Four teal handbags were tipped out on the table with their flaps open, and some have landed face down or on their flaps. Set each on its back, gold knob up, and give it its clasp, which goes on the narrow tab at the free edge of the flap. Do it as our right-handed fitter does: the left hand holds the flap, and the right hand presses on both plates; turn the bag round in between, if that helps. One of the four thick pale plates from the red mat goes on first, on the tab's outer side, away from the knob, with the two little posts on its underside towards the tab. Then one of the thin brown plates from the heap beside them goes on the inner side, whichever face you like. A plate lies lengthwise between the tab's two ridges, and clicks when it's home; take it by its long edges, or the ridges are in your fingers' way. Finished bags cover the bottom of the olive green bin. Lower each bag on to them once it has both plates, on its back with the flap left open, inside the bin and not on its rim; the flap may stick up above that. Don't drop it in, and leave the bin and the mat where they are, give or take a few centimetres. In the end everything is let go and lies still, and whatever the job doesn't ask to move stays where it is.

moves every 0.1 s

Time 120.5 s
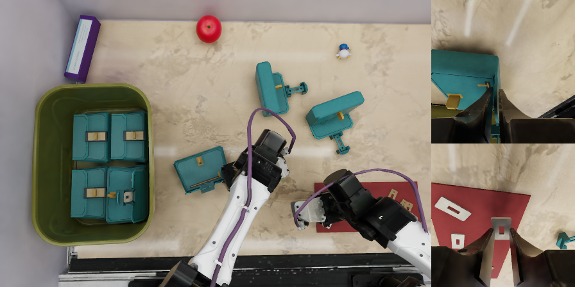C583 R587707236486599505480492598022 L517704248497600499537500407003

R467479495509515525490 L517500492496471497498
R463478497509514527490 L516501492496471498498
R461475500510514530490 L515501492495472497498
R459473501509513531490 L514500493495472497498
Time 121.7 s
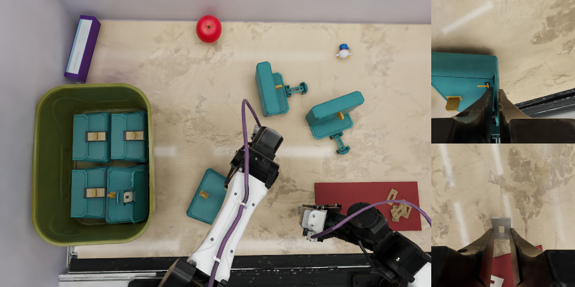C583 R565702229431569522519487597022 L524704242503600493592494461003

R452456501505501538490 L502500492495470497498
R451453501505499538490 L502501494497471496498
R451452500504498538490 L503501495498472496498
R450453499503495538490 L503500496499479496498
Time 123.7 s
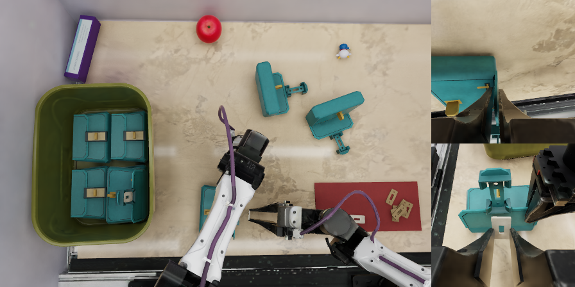C583 R530694226402520506506503600022 L524706239509599491599490496003

R487472501504499508490
R487472501504499508490
R487472502504500508490
R489474502504500507490
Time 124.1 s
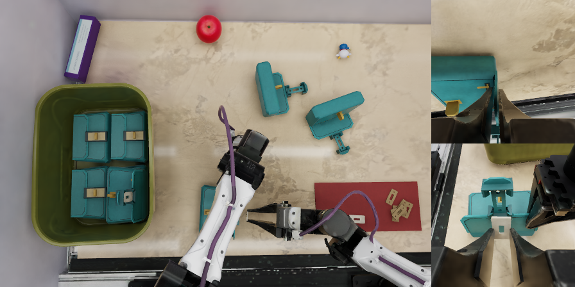C583 R528692226402517505505503600022 L524706239509599491599490496003

R493479502503500506490
R497485503503501504490
R499489503502501503490
R500492502
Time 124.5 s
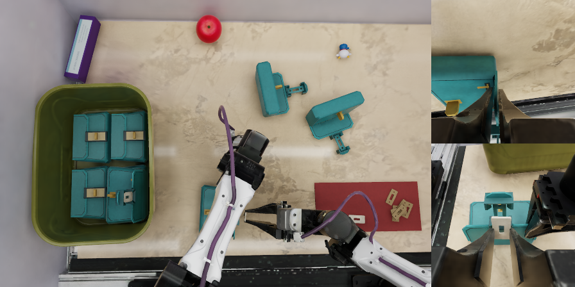C583 R526688226401513504505501600022 L524706239509599491599490496003

R500495502
R501498502
hold
R501502501
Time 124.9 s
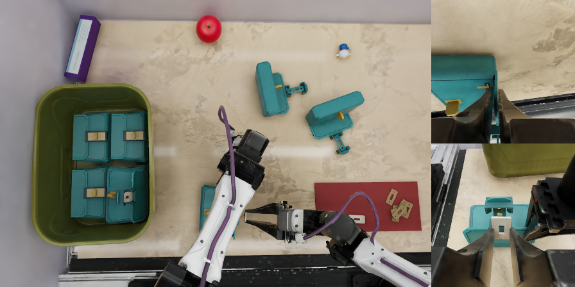C583 R526687226401512505505500600022 L524706239509599491599490496003

R501502501
R501502501
R501502500
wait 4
R501503498
R501505497
R499505498
R497505498
R494505498
R492505498
R490506499
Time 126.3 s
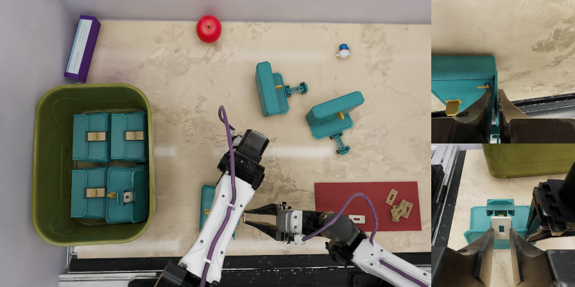C583 R525686226401511505505500600022 L524706239509599491599490496003

R490507500
R493510500
R495511500
R497510500
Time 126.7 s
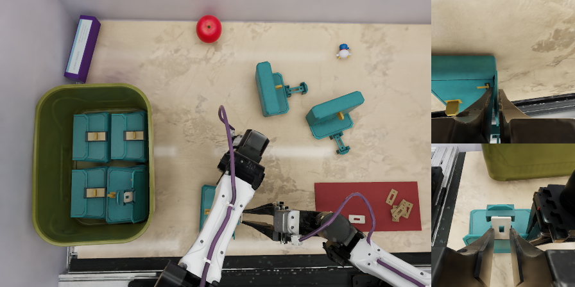C583 R524686226401511505505499600022 L524706239509599491599490496003

R497509500
R497509499
R497509499
R498508499
R499504499
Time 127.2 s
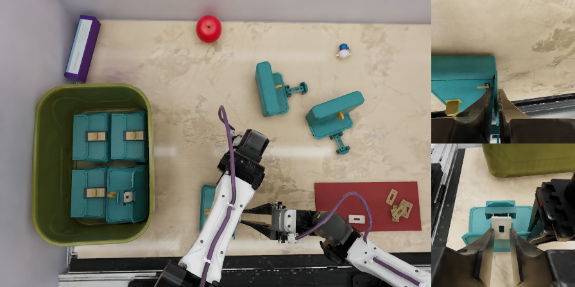C583 R523689226401513505505500600022 L524706239509599491599490496003

hold
R499498500
hold
hold
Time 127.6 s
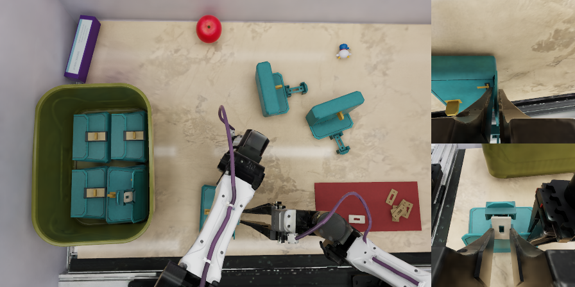C583 R523688226401512505505500600022 L524706239509599491599490496003

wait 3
R499501499
R497501499
R496501499
R494501499
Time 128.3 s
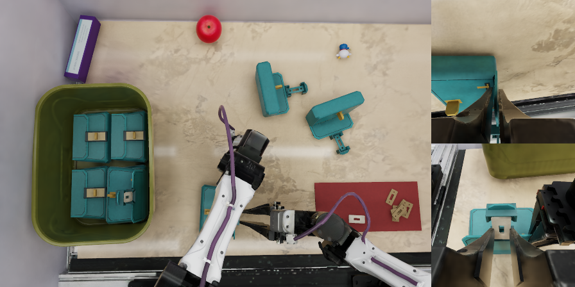C583 R522688226401512505505500600022 L524706239509599491599490496003

R494501499500501500490
R494501499
R493498500501502502490
R493495501502501503490
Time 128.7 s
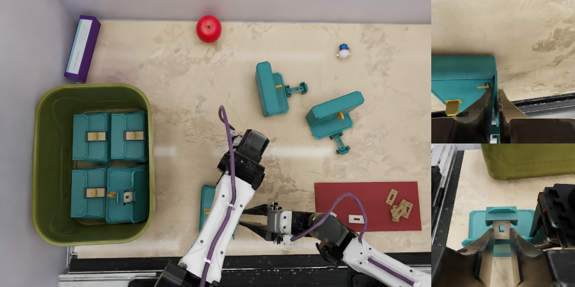C583 R521689226401512506506500600022 L524706239509599491599490495003

R493501498497501501490
R494507496493501498490
R492500497497501501490
R490492499504500504490 L502500500
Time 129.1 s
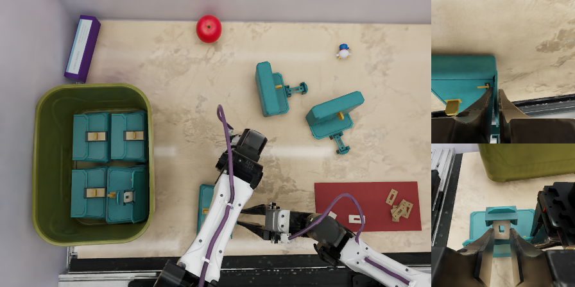C583 R519689226401511508508502600022 L522706239508599491600492495003

R491496499505500502490 L503500499
R492499499505499500490 L504500499
R492502498505499499490 L505500499
R493505498505498498490 L506500499
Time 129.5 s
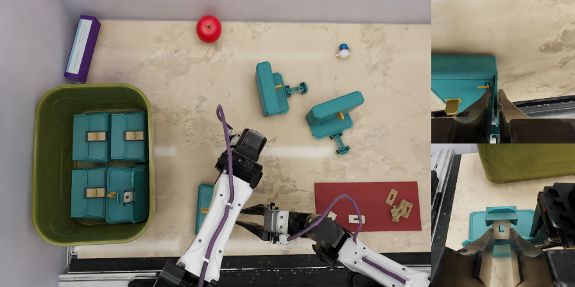C583 R518689226401510508508500600022 L522706239507599491600493495003

R492502497502499499490 L506500499
R492499496500499500490 L507499499
R493498496 L507499499499499497498
R493499496 L507499498499499497498
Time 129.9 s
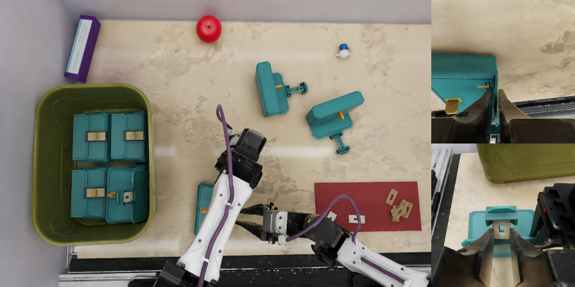C583 R518689226401510509509500600022 L521706239506599491600493495003

R493499496 L508499498499499497498
R493499496 L508499499499499497498
R493499496 L508499499499499497498
R493499496 L508499499499499497498
R494499496 L508499499499499497498
R494499496 L508499499499499497498
R494499496 L508499499499499497498
R494499496 L508499499499499497498
R494499497 L508499499499499497498
R494499497 L508499499499499497498
R494499497 L508499499499499496498
R495499497 L508499499499499496498
R495499497 L509499499499499496498
R495499497 L509500499499499496498
R495499497 L509500499499499496498
R495499497 L509499499499499496498
R495499497 L509499499499499496498
R495499497 L509500499499499496498
R495499497 L509499499499499496498
R495499497500499500514 L509500499499499496498
R495499497500499500511 L509499499500499496498
